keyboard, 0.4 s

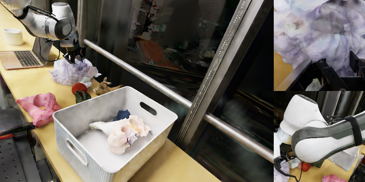R -273 418 961, 18 93 32, 60 -37 71, 45. Camera 538, 11 48 87, 98 -22 0

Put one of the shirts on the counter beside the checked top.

> d4 r40 s5
